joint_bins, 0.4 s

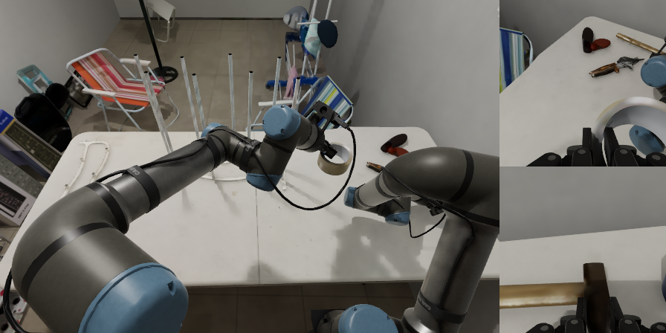R joints -108 -132 -116 -4 33 70, 436 -820 27, -11 -86 -50, -99 13 -1, 23. L joints -125 -104 -95 -26 76 14, 478 -279 346, 40 -61 -68, -83 -56 1, 15. Camera -60 -19 927, 62 -2 -78, -2 -100 1

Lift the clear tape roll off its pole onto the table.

128 127 128 128 128 128 0 128 128 128 128 128 128 0
